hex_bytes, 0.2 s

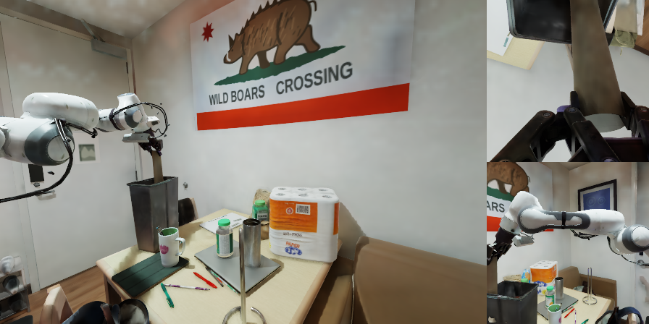R -499 68 1107, 9 83 55, -98 -1 18, 43. Camera 566, 0 11 99, 100 2 0

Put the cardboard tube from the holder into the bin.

8007FD806800800800E01
